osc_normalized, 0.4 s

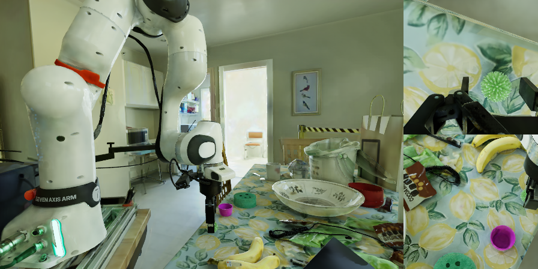R 342 172 25, 0 0 -100, 16 99 0, 63. Camera 278 -486 375, 6 100 -7, 100 -6 -3

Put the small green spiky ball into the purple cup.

[0.002, 0.000, 0.003, 0.000, 0.000, 0.000, -0.35]
